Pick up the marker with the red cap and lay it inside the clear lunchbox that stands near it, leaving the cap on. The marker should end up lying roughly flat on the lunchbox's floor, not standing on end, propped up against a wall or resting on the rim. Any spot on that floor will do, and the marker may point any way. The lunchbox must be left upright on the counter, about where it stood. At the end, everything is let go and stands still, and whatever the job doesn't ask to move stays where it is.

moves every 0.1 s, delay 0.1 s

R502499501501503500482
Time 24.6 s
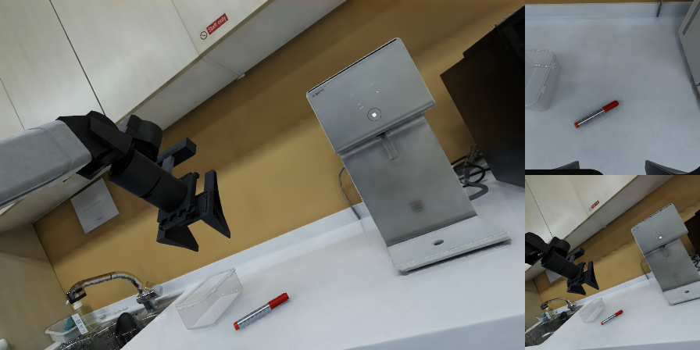C498 R469513372529569567592501460073

R505498502502506500482
R508500505503514500493
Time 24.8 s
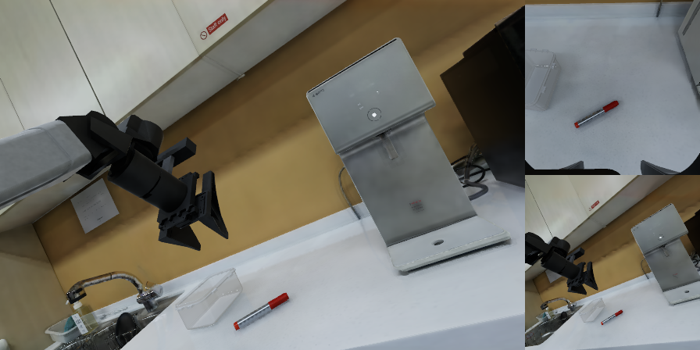C498 R469513372529568567591501459048

R510503507504520501508
R504513511503525502500
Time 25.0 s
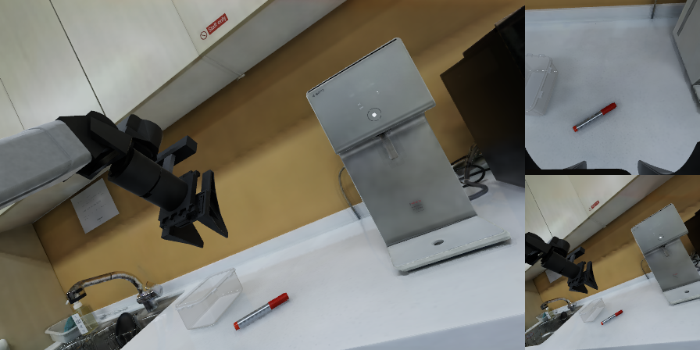C498 R470512373534567566588502453057

R498525514501527504500
R493538516498528506500
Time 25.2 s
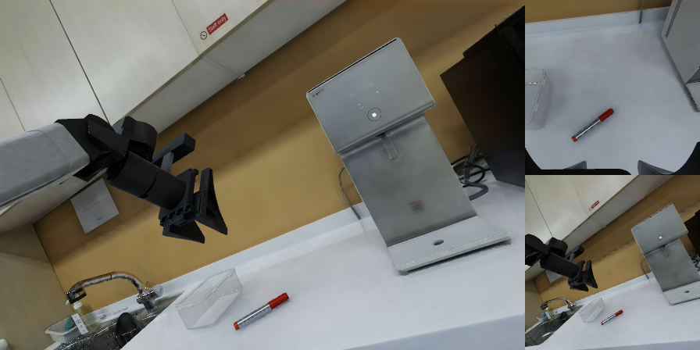C498 R469512375540564565583505444057

R492547517496529507500
R493552519494529507500
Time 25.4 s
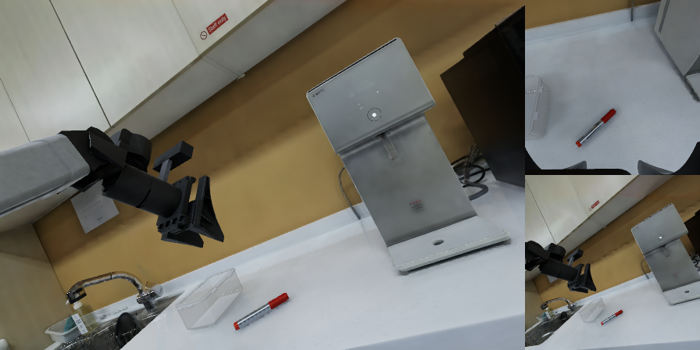C498 R466515377545565561576508435057

R492555519493529506500
R491554517493529506500
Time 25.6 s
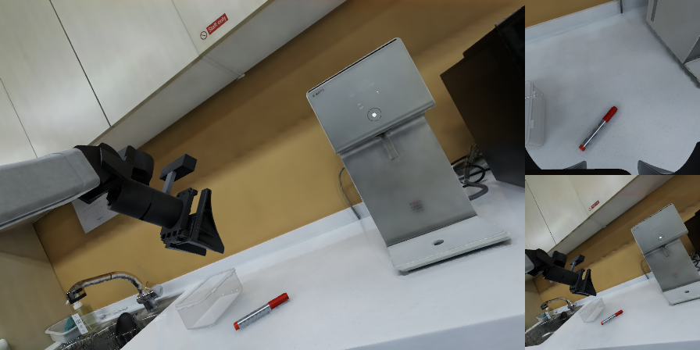C498 R464521381549568554567509427057

R490553513493530505500
R490552510492530505500
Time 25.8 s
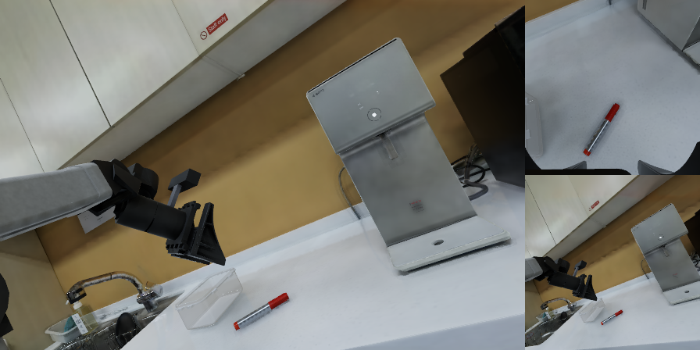C498 R462528385553570547558511419057

R490549507491529504500
R490544507492529503500
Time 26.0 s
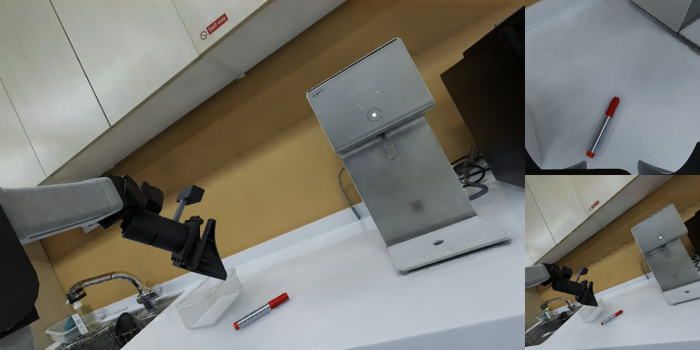C498 R460535388556574538546509412057

R489540506492529503500
R489538506492526502500
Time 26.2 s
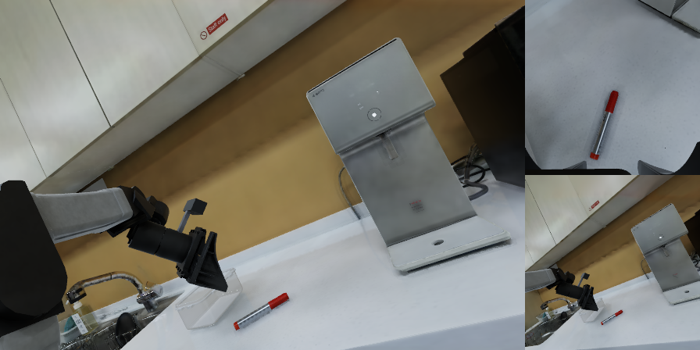C498 R457540391559575529535509407057

R491536505491523501500
R494532500491518500500
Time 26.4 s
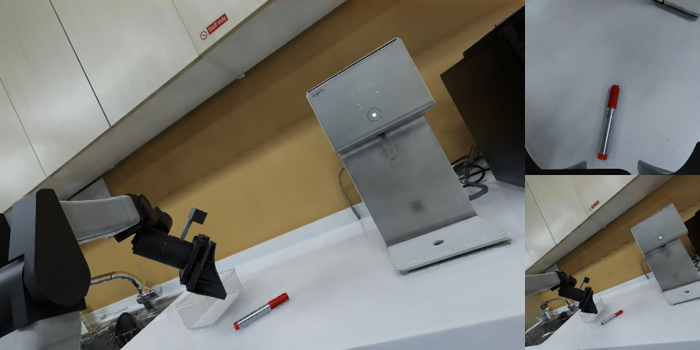C498 R455544394560577522524509403057

R496526499492513499500
R497522497492510499500
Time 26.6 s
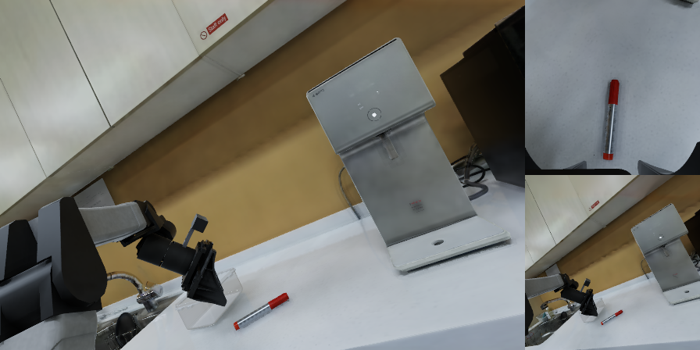C498 R454548396561578517517508402057

R497519499493507499500
R497518500493505498500
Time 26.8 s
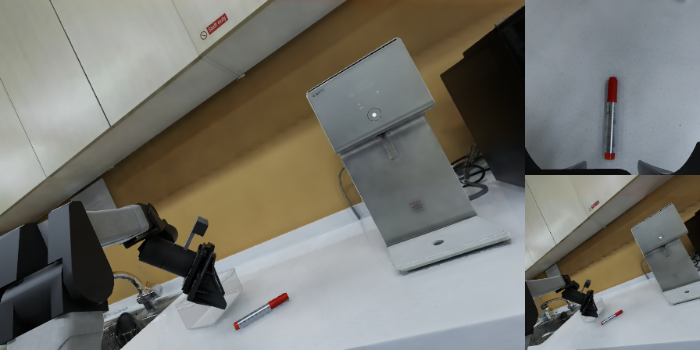C498 R454548397561578515514509401057

R497519498492504498500
R498518496492503498500
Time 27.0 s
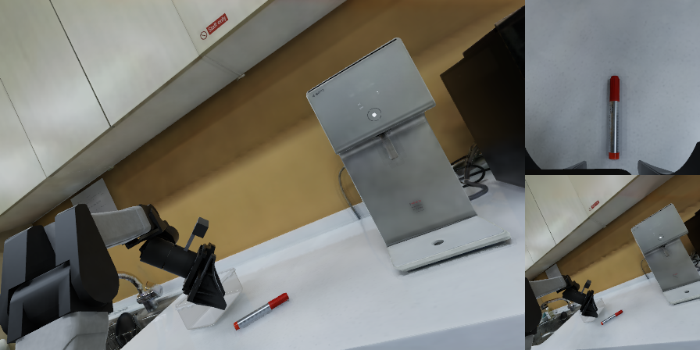C498 R453549398561578514512509401057

R499517496492502498500
R499517497492501498500
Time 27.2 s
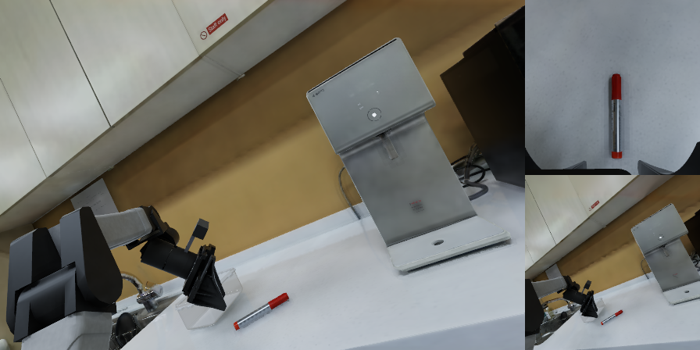C498 R453550399561578513511508401057

R499517500493501498500
R499517498493501498500
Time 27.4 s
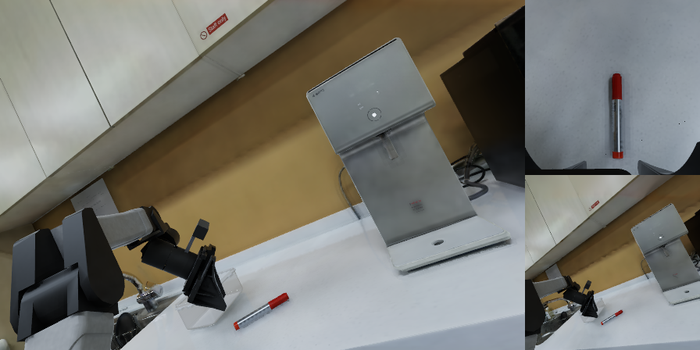C498 R453550400561578513511509401057

R499517495493501498500
R499515493493501498500
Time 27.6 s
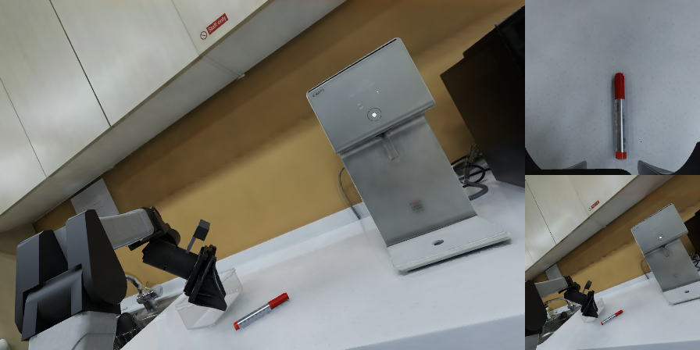C498 R453551400561578513510509401057

R499515493493500498500
R500515493492500498500
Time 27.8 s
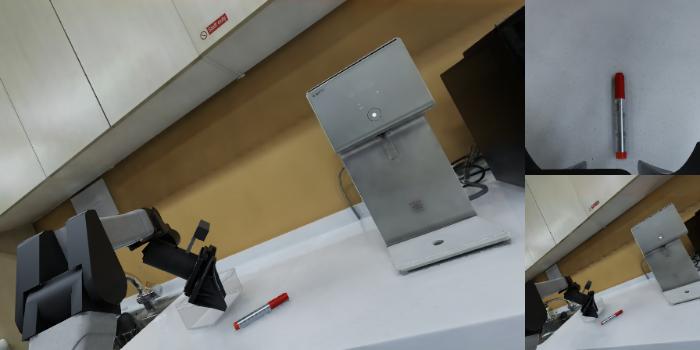C498 R452551400561578513510509401057

R500515493492500498500
R500514493493500498500
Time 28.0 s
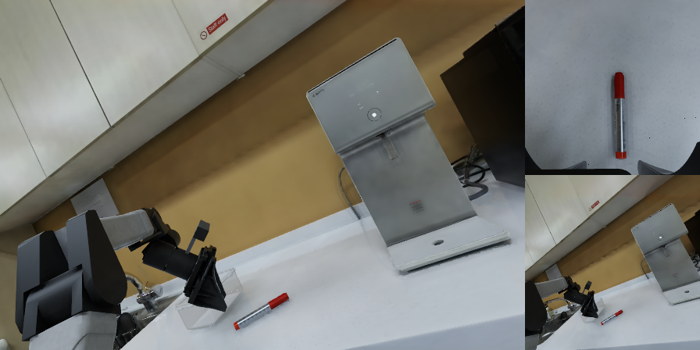C498 R452552400561578511510506401057

R500509495495500499500
R500502497
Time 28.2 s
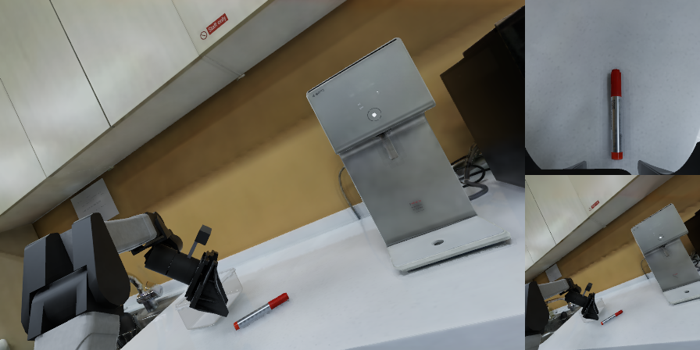C498 R452554399562578509511503401057

R501500498
hold
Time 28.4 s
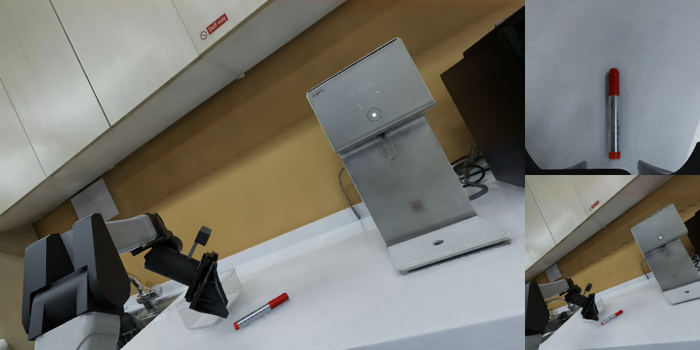C498 R452554398562578508511502401057

hold
hold
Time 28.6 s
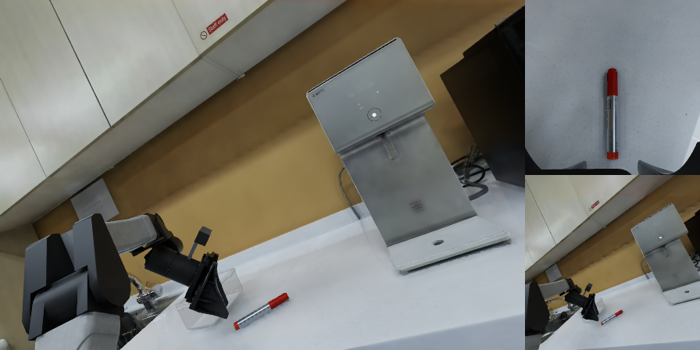C498 R452554398562578508511501401057

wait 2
R500499506502499500500
R500499511504497500500
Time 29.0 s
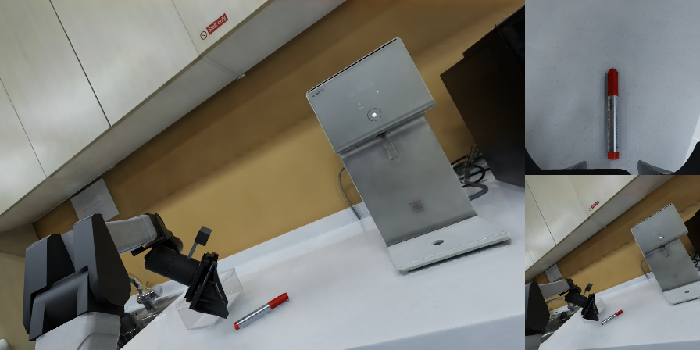C498 R452554399562578508511502401057

R508502518506495500500
R516505526508494499500
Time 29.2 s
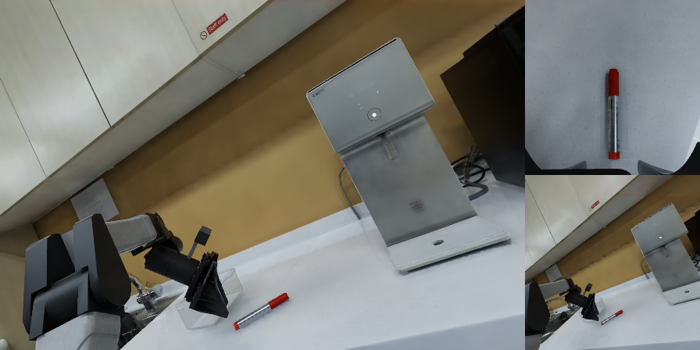C498 R452554400562578510512503401057

R526512519506496499500
R533517509502499499500
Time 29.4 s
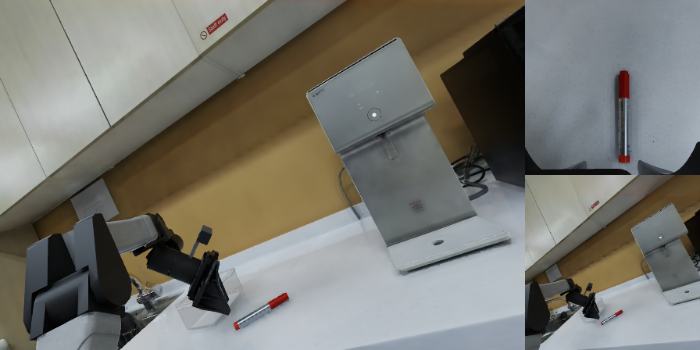C498 R454555404562577514514506401057

R533517502
R524510502501500500500
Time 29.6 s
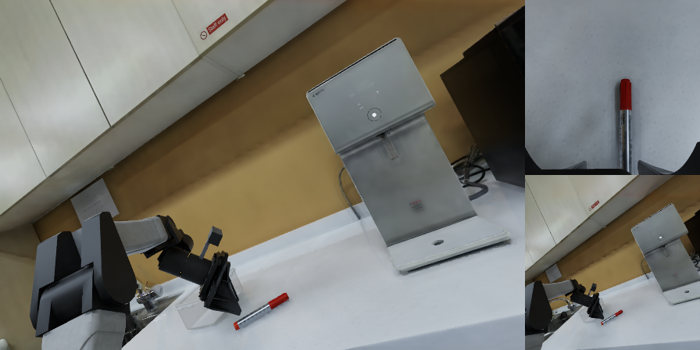C498 R461559403563577511512504401057

R516509502
R511507501501499501500
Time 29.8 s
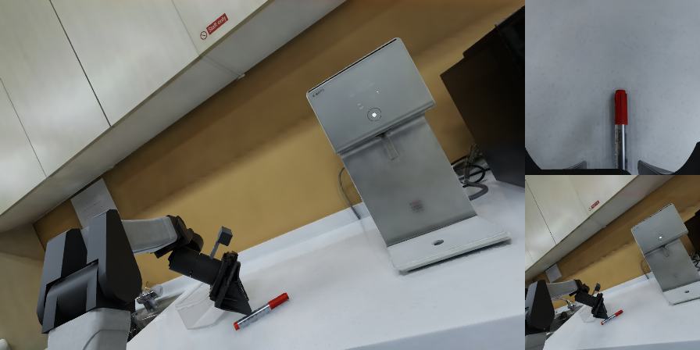C498 R464560403563577510511504401057

R510509498
R509507498
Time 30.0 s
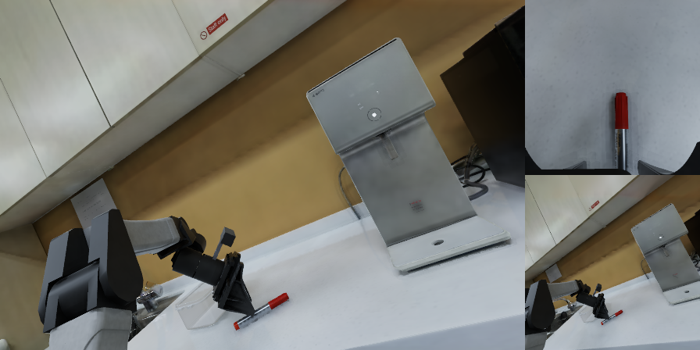C498 R465561403563577510511504401057

R510508497500499501500
R507504498
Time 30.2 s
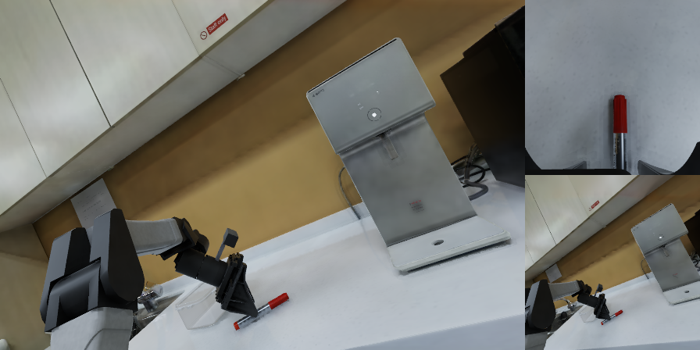C498 R466563402564577509511502401057

R505502499501499502500
R505504497500500502500
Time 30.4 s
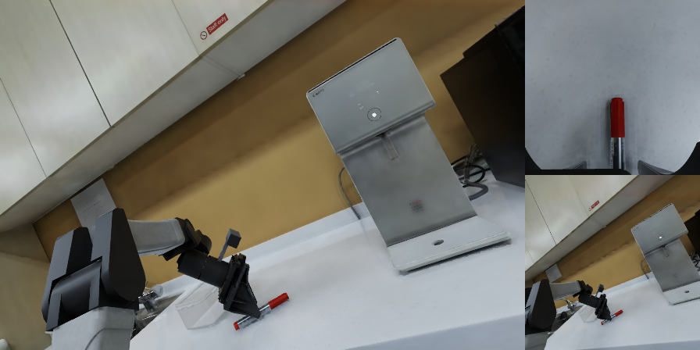C498 R467563402564577509511503401057

R506506495
R505506495
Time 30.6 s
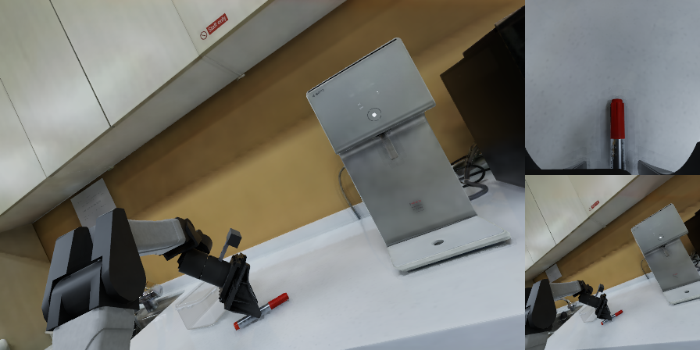C498 R468563402564577508510502401057

R503506496
R501503498
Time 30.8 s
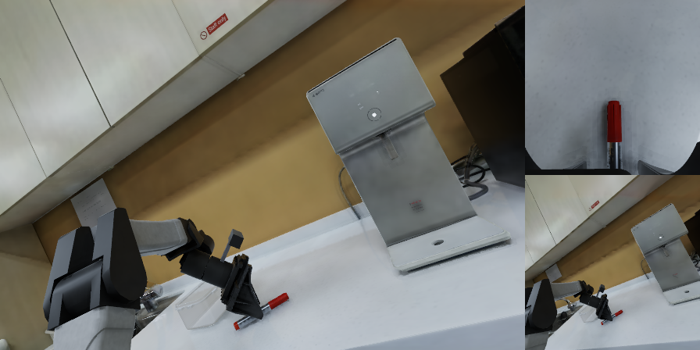C498 R468564401564577507509501400057

hold
hold
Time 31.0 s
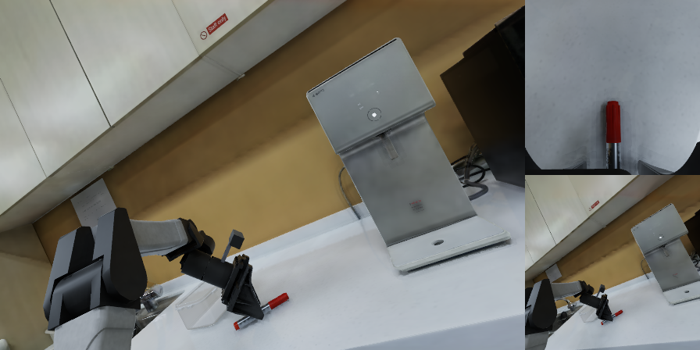C498 R468564401564577507509501400057

hold
hold
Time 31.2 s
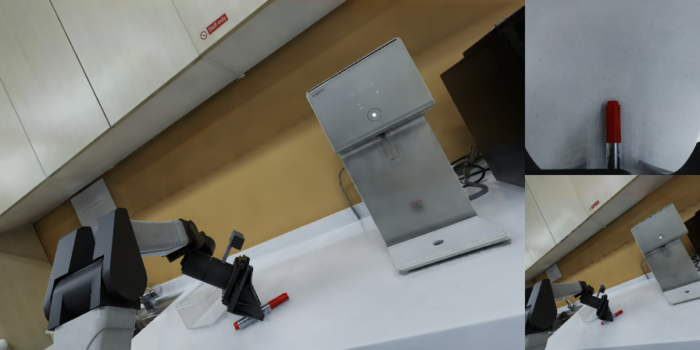C498 R468565401564577507510501401057

hold
hold
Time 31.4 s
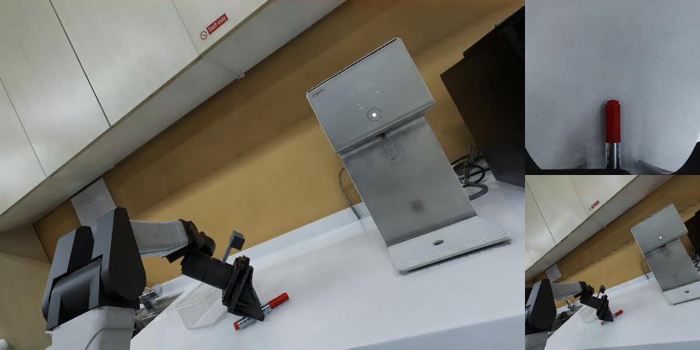C498 R468565401563577508511501401057

hold
hold
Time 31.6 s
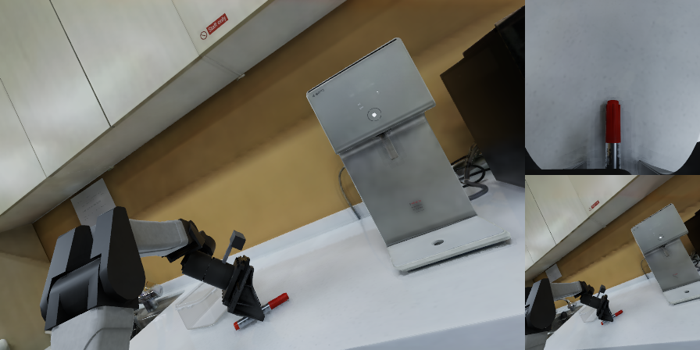C498 R468565401562578508511502401057

hold
hold
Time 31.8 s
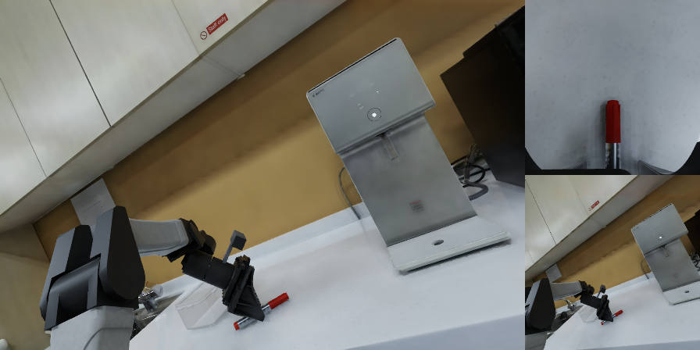C498 R468565401562578509511502401057

hold
R500499500500500499460
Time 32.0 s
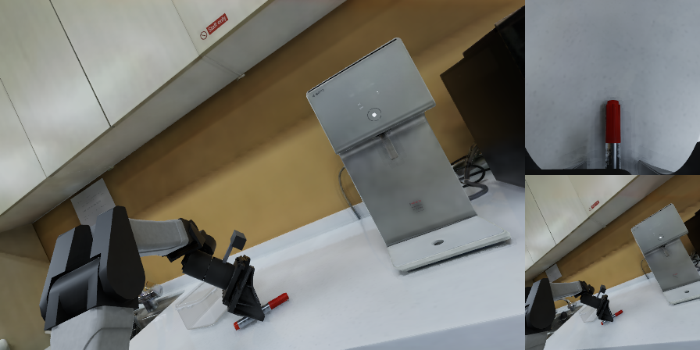C498 R468565401562578509511502401057

R500499500500500499460
R500498501500500500465
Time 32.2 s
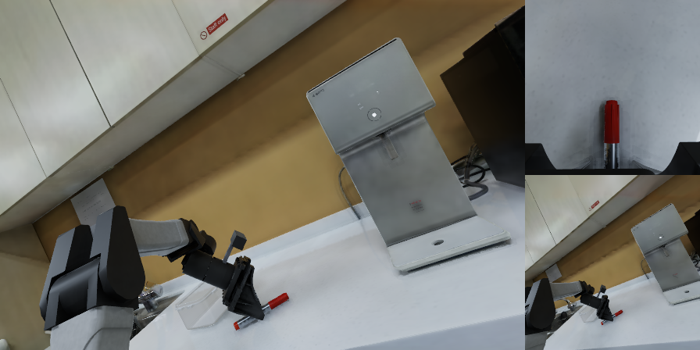C498 R469565400562578508511501401021

R500498503501501500486
R499498502501501500494
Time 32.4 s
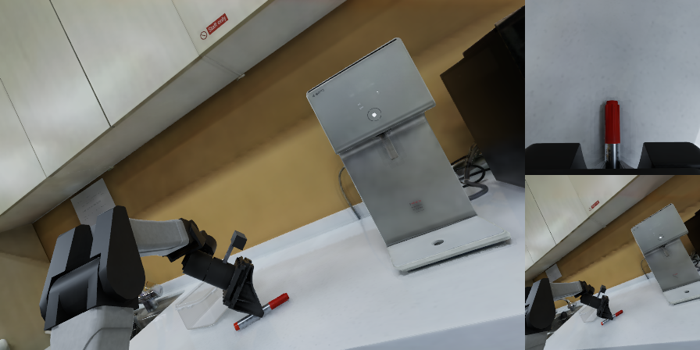C498 R469565401562578508511501401014

R499498503501501500495
R499498502501500500495
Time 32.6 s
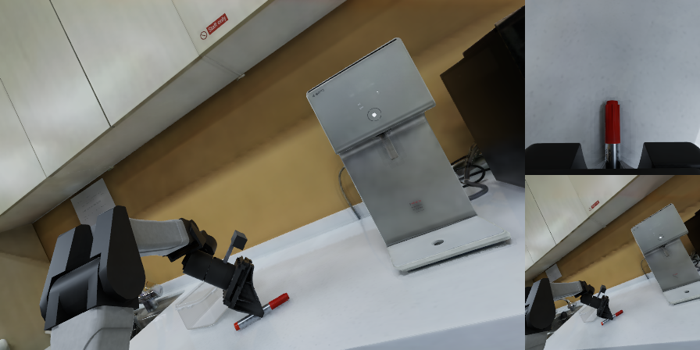C498 R469565401562578508511501401014

R499498500499500500490
R498498497
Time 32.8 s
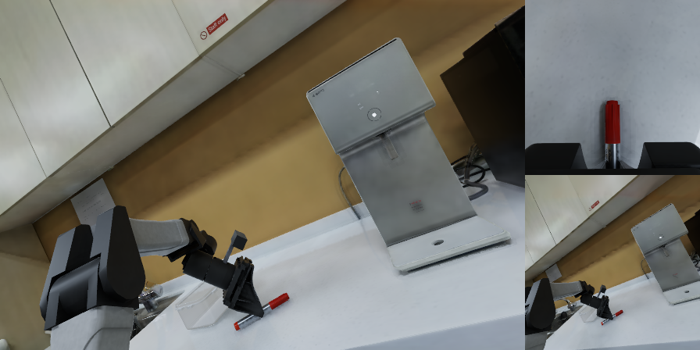C498 R469565401562578508511501401014

R497495492496500500490
R496492487493500500490
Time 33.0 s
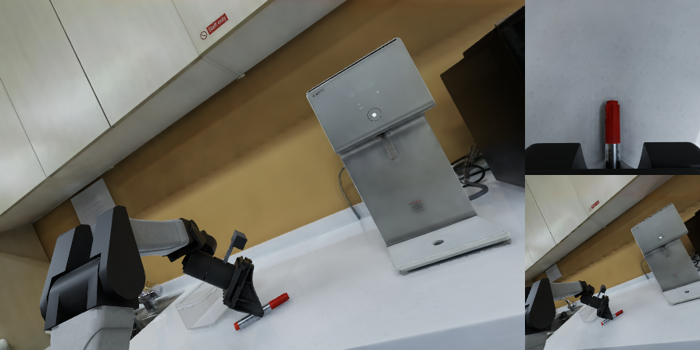C498 R469565400562578508511501401014

R493483485492498501490
R492476486492496501490
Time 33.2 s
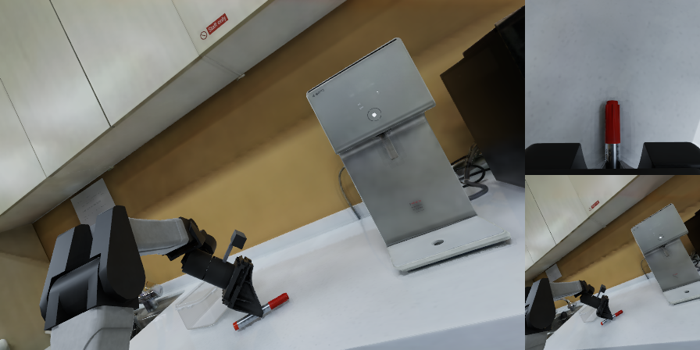C498 R469563399562578506510499401014

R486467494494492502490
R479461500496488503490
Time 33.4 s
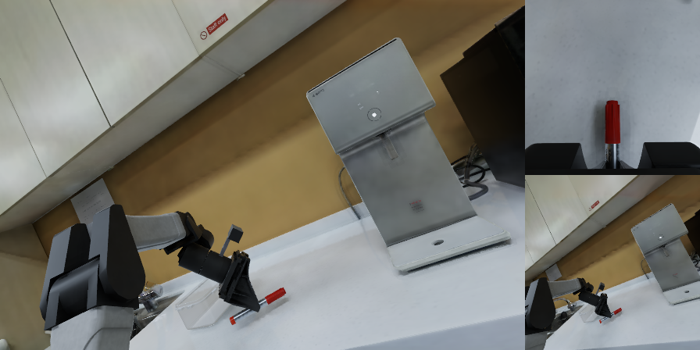C498 R468558399562578506511499401007

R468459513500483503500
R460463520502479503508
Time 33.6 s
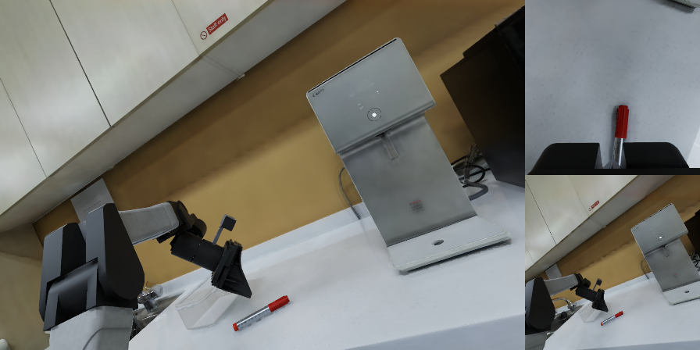C498 R465549402560578515517505402000

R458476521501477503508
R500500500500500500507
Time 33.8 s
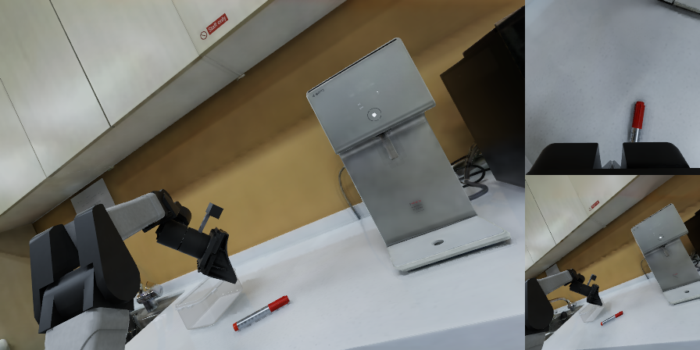C498 R459540407557577527527513405006

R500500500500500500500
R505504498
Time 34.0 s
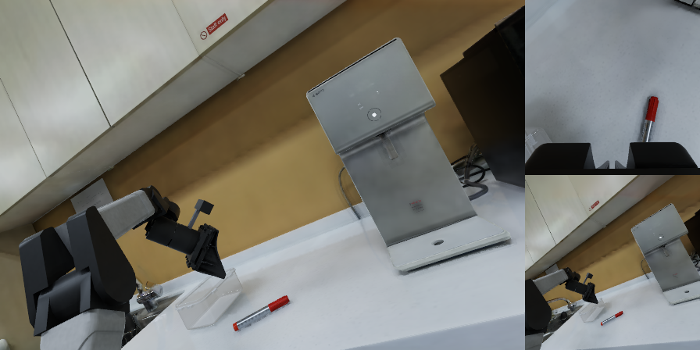C498 R458541407557578526527512405006

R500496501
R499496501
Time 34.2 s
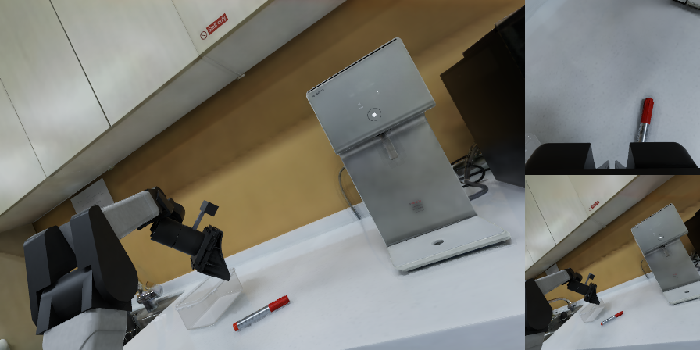C498 R459541407557578526527512404006

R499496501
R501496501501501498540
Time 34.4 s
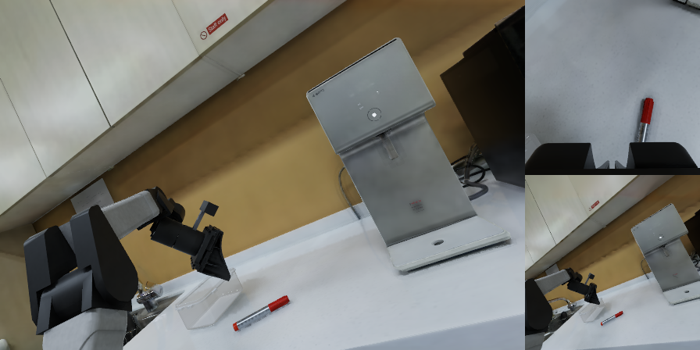C498 R459541407557578526527512404006

R504495501502503497540
R509497499503507493537
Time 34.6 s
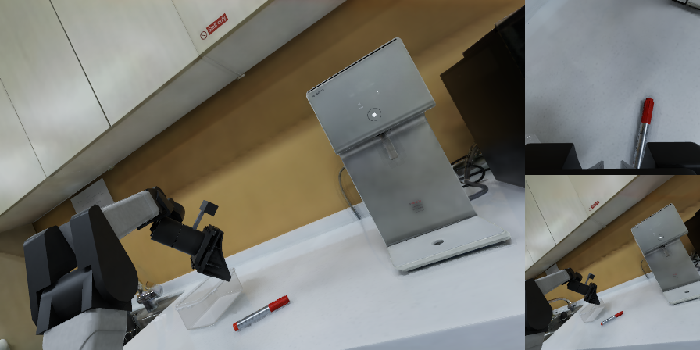C498 R459541407557578526526513404040

R514499498503511490515
R519508493502515486500
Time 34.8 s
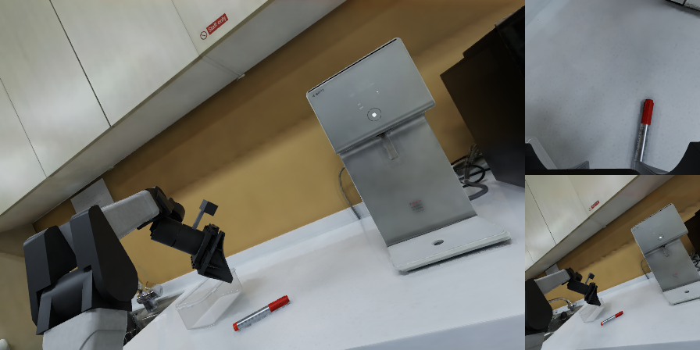C498 R460540407560576525523514404055

R521518489500517483500
R521530486498516483500
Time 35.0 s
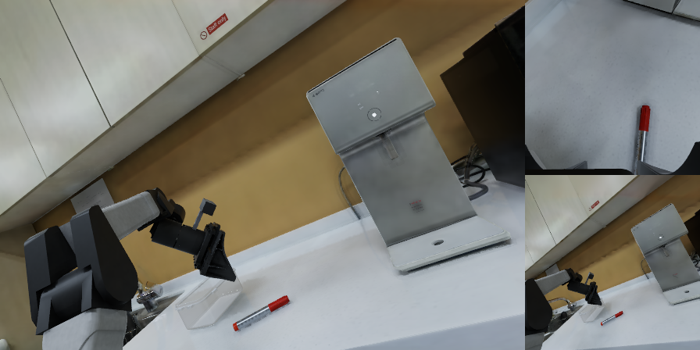C498 R463543406566572520516512402055

R522532487498515484500
R521530491499512486500
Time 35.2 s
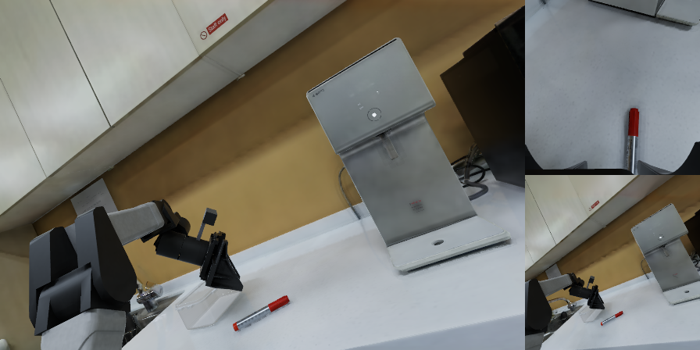C498 R465549403572569512510508401055

R519525496500509489500
R516524498500506491500
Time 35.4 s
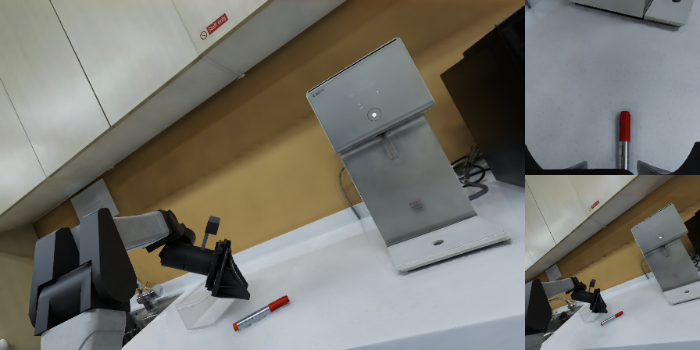C498 R467552402575565509506507400055

R512520499499504493500
R511521498498503494500
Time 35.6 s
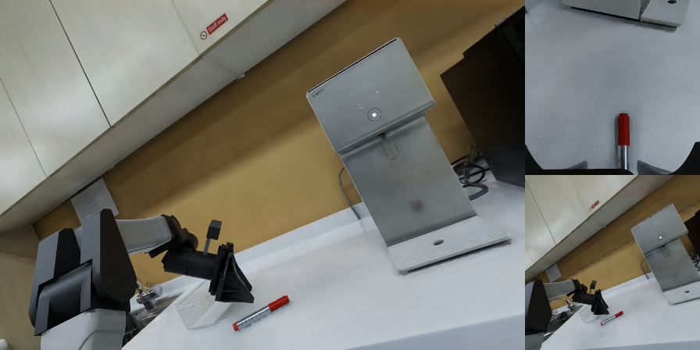C498 R468555401577564508504507400055

R511519498497503495500
R511522497496502496500
